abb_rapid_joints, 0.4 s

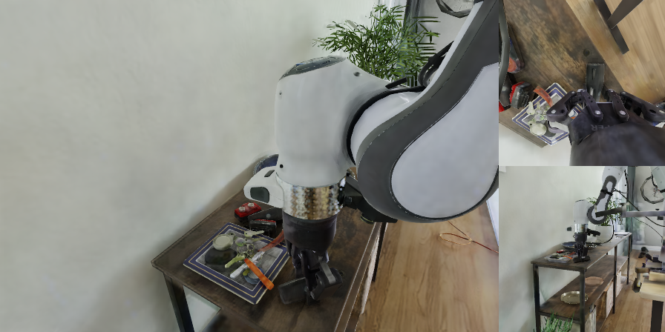R joints 6 24 9 -133 -12 158 -27, 493 142 18, 0 -1 -100, -78 63 0, 39. Camera 378 429 390, 54 -72 -43, -82 -57 -7
MoveAbsJ [6.0,24.5,8.6,-133.2,-11.9,157.9,-27.0], vmax, fine, tool0;
g_MoveTo 38.7;

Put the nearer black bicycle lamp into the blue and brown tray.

MoveAbsJ [-1.3,15.3,11.8,-132.6,-6.9,148.3,-40.2], vmax, fine, tool0;
g_MoveTo 0.0;
